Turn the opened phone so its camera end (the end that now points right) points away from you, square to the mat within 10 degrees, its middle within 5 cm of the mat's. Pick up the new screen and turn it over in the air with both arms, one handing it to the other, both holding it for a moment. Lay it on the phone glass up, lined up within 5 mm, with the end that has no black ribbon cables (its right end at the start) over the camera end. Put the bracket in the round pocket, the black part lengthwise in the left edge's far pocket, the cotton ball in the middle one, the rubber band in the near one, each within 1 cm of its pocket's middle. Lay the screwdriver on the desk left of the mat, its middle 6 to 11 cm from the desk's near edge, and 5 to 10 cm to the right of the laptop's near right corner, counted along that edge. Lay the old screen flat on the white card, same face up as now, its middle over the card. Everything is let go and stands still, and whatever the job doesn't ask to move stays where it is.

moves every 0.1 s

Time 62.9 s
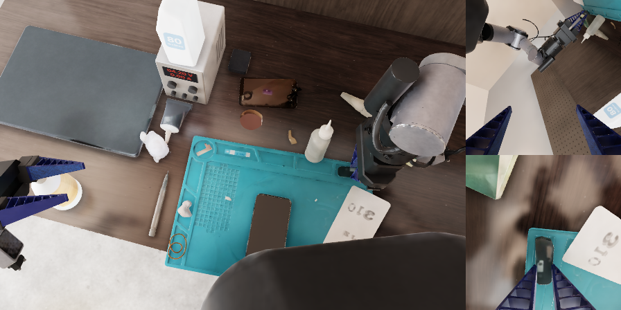C571 R560690307500600500496500400020e616606272 L451634288600500510493570571081e395621219

R493457475501490500500
R474470473501484500500
R457487474501481500500
R445496488500475501500
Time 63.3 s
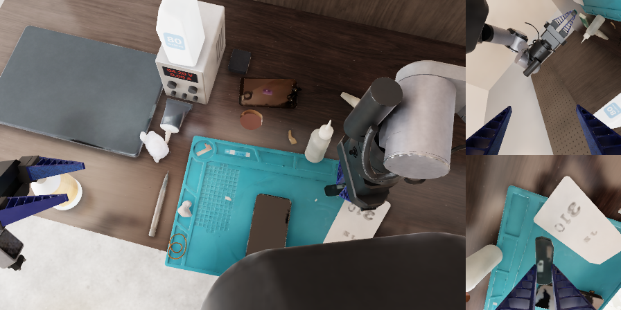C571 R547680297500600500521500402020e611604276 L451634288600500510493570571081e395621219

R443498503500470501500e452519532
R442499513501469500500e445514532
R442499514501470500500
R442499515501470500500
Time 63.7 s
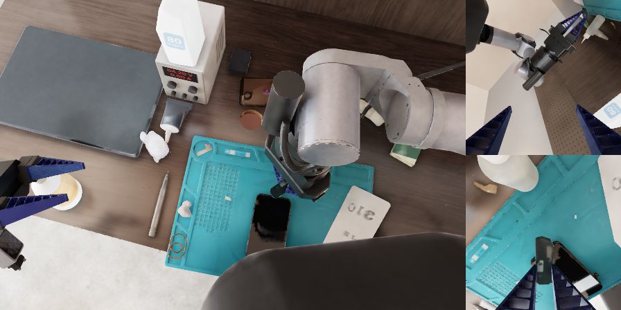C571 R522680300499600500563501422020e588609288 L451634288600500510493570571081e395621219

R443500515501470500500
R443503515500471500500
R443507515500471499500
R449514514501473499500
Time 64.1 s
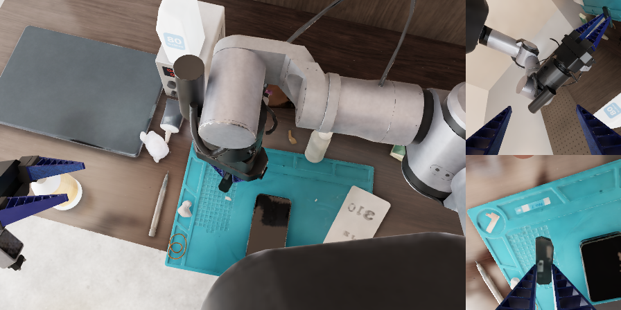C571 R498683305499600500591501459020e562609291 L451634288600500510493570571081e395621219

R456519513501476500500
R469521510500483500500
R477520508500488500500
R487514506501494499500
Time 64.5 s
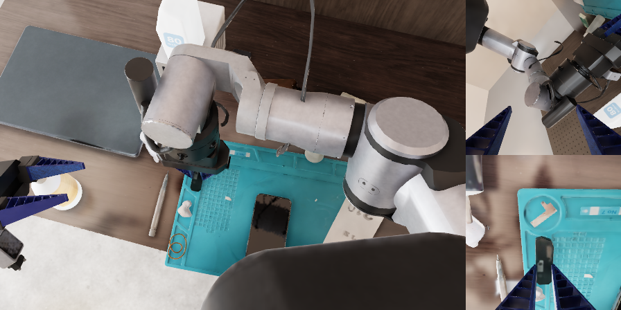C571 R485692307499600499599501484020e545611288 L451634288600500510493570571081e395621219

R492508504
R496503503
R498500502
R499499502
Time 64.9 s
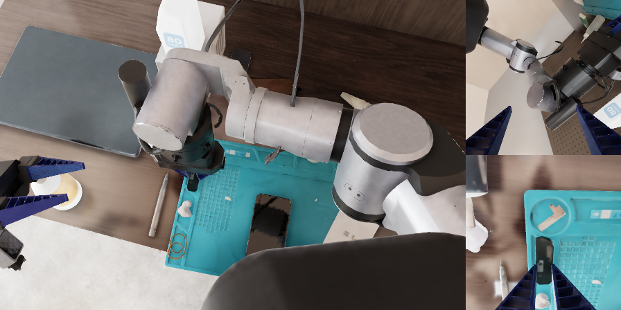C571 R484694308500600500599500484020e542611286 L451634288600500510493570571081e395621219

R499499501
hold
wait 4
R500499501500501501540
R500499501500501501540
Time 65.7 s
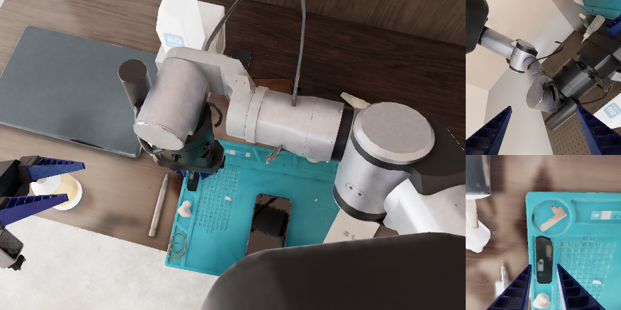C571 R484693308499600500599501483042e543610287 L451634288600500510493570571081e395621219

R503492500500499500540
R505484500500498500528
R517466504504487502515
R528453505508476504505
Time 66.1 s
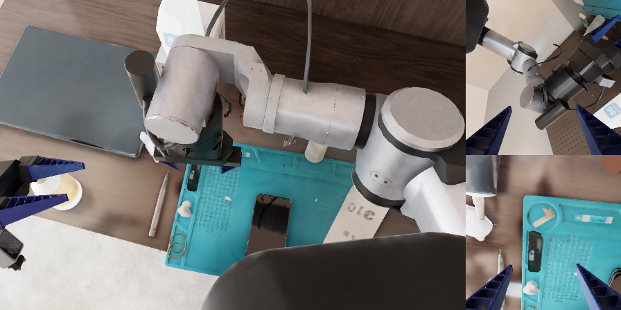C571 R489683310497600504600503496079e552607290 L451634288600500510493570571081e395621219

R544458508510470505500
R554467508510468506500
R555481518509469505500
R547488527508468505500
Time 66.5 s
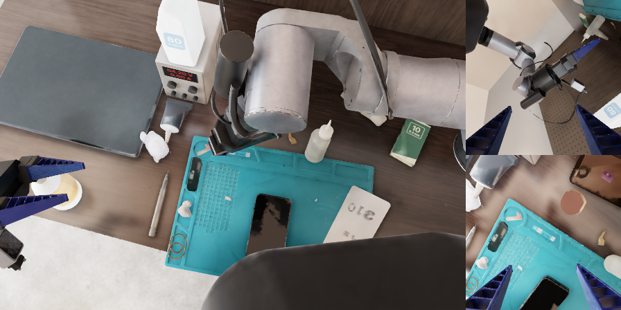C571 R510671317485598515589507544079e579601293 L451634288600500510493570571081e395621219

R536495535506469504500
R527500540505469503500
R521505543504469503500
R520508545504470503500
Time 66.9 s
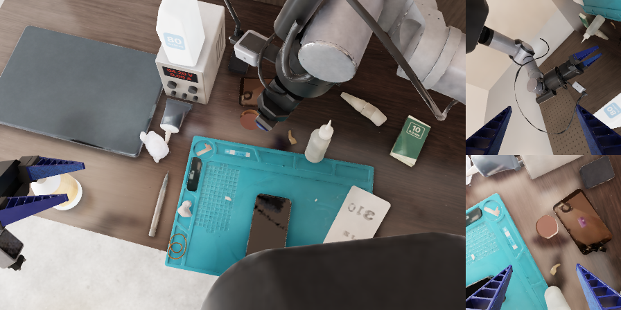C571 R520672334474596511556505583079e588600291 L451634288600500510493570571081e395621219

R517515542504472503500
R510513525502484502500
R510515522502485501500
R505510517502486501500
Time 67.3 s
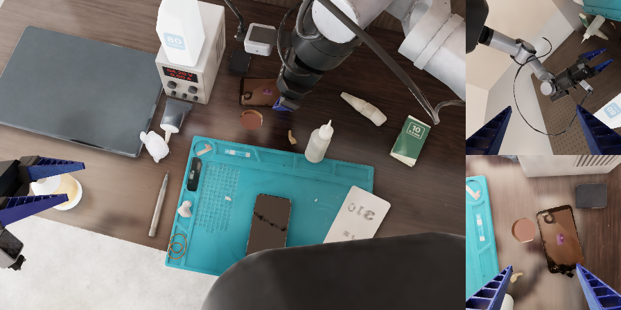C571 R525677346469595507527502596079e583603291 L451634288600500510493570571081e395621219

R507518516502487501500
R504526516503479502500
R506526512501489501500
R506519508
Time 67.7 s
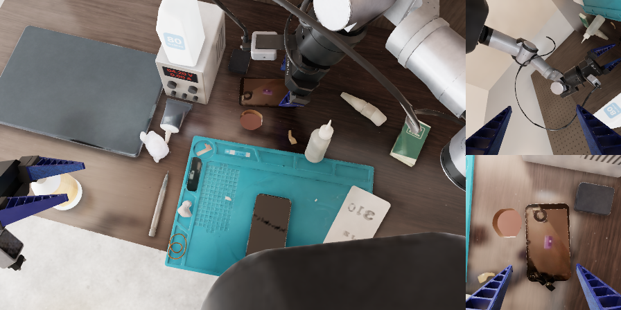C571 R526686351466594503508500600079e576607292 L451634288600500510493570571081e395621219

R502509503
R501503500
hold
hold
R501503501
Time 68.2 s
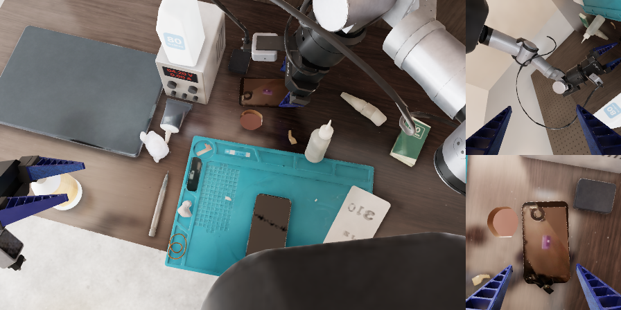C571 R527688352466594503508500600079e575608292 L451634288600500510493570571081e395621219

R501505502
R499505501500501501500
R499503500
R500503500
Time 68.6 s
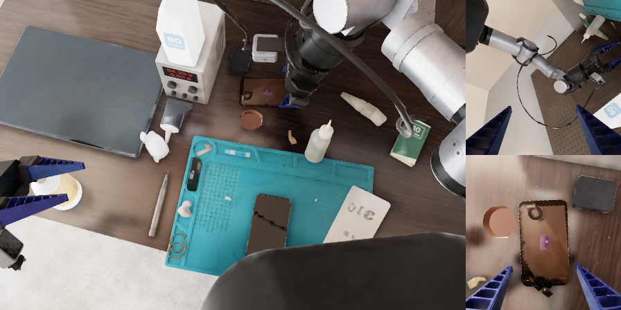C571 R527690352466594503509500600079e574608292 L451634288600500510493570571081e395621219

R500504501499501500500
R499505501
R499504501
R500504501
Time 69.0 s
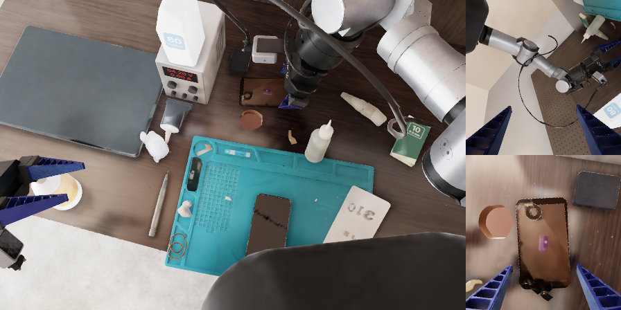C571 R527692353466594503510501599079e572609292 L451634288600500510493570571081e395621219

R499505500
R499503500
R500504500
R500505500
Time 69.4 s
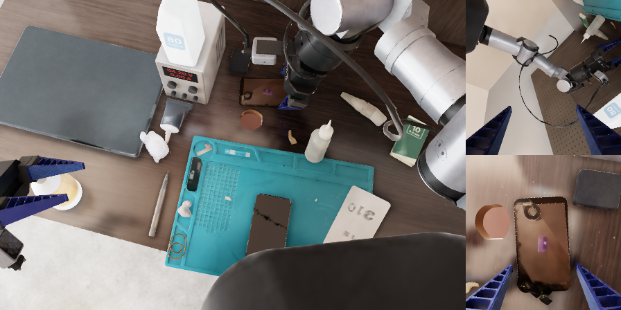C571 R527693353466594503510500599079e571610292 L451634288600500510493570571081e395621219

R500505500
R500503499
R500503499
R500503500
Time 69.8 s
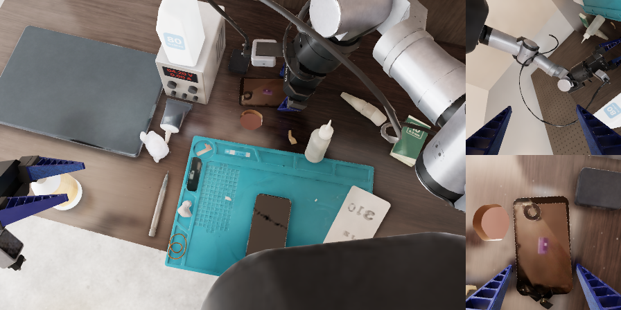C571 R527695353466594503510501599079e570610291 L451634288600500510493570571081e395621219

R500504500
R500500500
R500500500
hold
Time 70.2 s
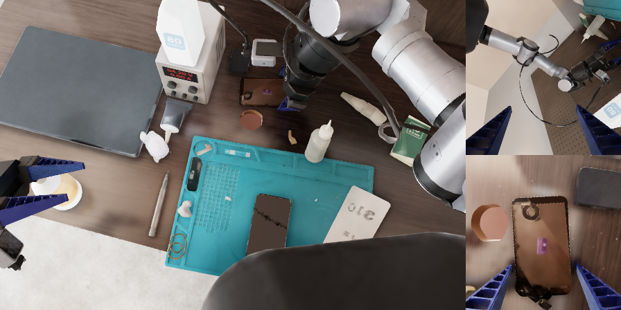C571 R527695353466594503510500599079e570610291 L451634288600500510493570571081e395621219

R500499499
hold
hold
hold
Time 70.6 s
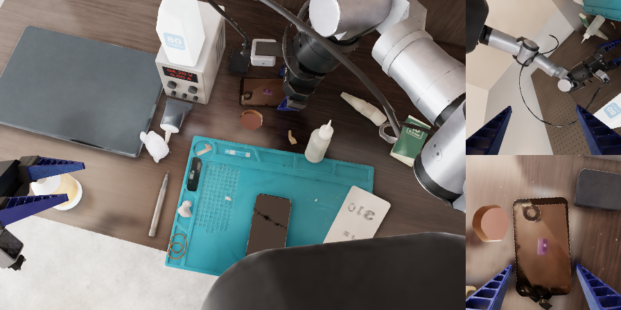C571 R526694353466594503510500600079e570610292 L451634288600500510493570571081e395621219

hold
R501501500500500500495
R501501500500500500495
R500500500500500500492
R500500501500500500492
